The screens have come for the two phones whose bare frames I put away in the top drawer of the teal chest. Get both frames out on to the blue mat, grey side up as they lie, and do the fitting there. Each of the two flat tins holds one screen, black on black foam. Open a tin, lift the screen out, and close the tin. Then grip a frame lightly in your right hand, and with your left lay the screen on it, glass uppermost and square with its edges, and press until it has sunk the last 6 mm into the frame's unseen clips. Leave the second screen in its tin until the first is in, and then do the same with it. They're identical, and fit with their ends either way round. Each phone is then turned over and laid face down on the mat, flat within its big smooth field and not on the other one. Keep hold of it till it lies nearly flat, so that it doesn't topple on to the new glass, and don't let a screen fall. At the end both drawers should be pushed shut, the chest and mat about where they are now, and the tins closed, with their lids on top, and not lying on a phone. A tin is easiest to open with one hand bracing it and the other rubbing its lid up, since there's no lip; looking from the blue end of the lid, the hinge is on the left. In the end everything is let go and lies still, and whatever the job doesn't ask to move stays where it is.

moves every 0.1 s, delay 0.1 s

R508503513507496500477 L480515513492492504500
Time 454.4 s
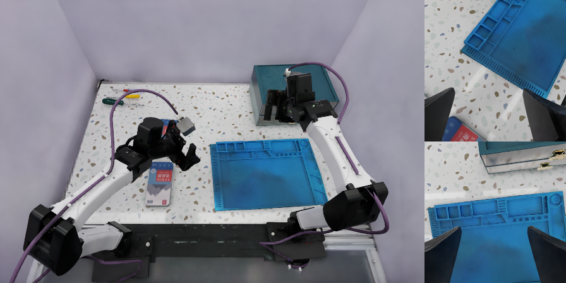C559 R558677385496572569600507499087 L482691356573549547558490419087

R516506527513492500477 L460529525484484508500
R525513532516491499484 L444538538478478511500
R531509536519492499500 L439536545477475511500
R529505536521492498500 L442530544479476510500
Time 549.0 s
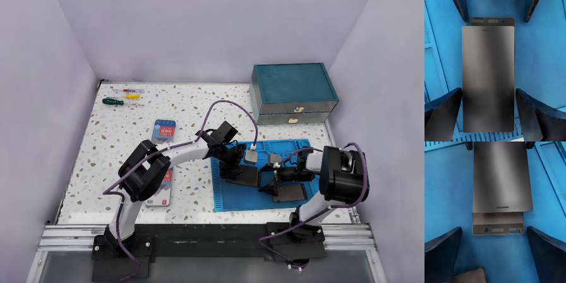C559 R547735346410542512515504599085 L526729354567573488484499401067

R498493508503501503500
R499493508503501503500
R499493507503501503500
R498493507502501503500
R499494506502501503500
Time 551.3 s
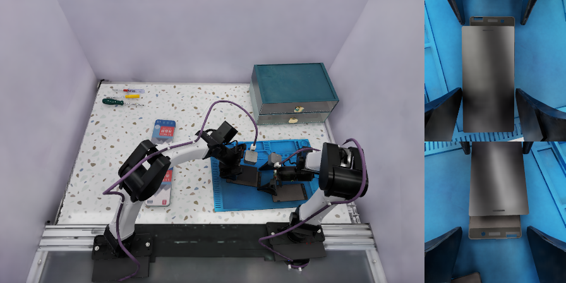C559 R546735347408538512514503599085 L526729354567573488484498401067

R500502498
hold
hold
hold
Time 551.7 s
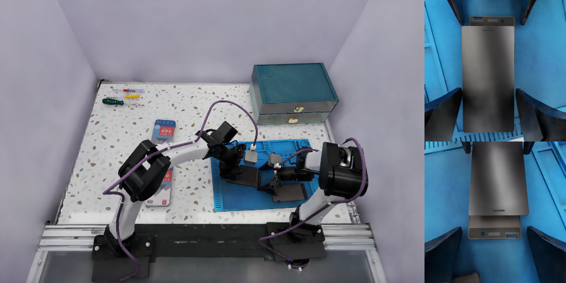C559 R546735347408538512514501599085 L526729354567573488484498401067

hold
L503500499
L507500497
L509501496
L511501497
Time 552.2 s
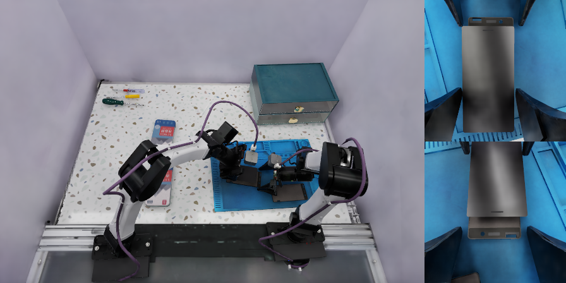C559 R546735347408538512513501599085 L527729352567573487483498402067

L509501500
L510502503
L511501505
L511500506
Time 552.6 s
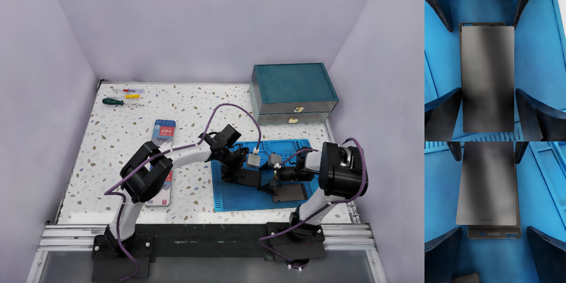C559 R546735347408538512513501599085 L528730350566574485482496402067

L511498508502498498490
L510495510503498498490
L510495510503498498490
L510495510503498498490
L510495510503498498490
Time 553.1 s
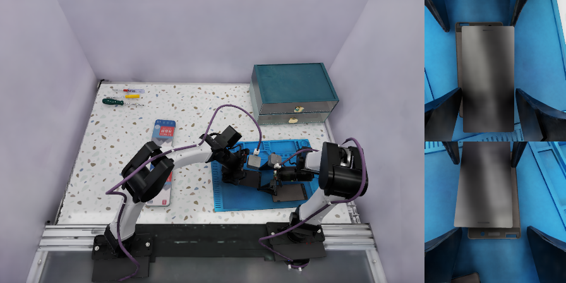C559 R546735347408538512513501599085 L528731349566574484482495402067

L510495510503498497490
L509495510503499497490
L509495509504499497490
L508495509504499497490
